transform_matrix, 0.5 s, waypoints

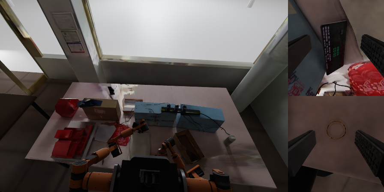R 293 -117 63, 1 2 -100, 25 -97 -2, 59. L 581 80 94, 28 3 -96, -86 45 -24, 72. Camera -95 13 1419, 66 4 -75, 6 -100 -1
right matrix: 0.969 0.246 0.009 0.293 0.246 -0.969 0.019 -0.117 0.014 -0.016 -1.000 0.063; gripper: 0.059
left matrix: -0.427 -0.861 0.277 0.581 -0.892 0.451 0.027 0.080 -0.148 -0.236 -0.961 0.094; gripper: 0.072

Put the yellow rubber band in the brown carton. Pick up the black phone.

right matrix: 0.969 0.248 0.006 0.292 0.248 -0.969 0.011 -0.118 0.009 -0.009 -1.000 0.061; gripper: 0.058
left matrix: -0.424 -0.860 0.284 0.588 -0.892 0.451 0.035 0.082 -0.158 -0.239 -0.958 0.088
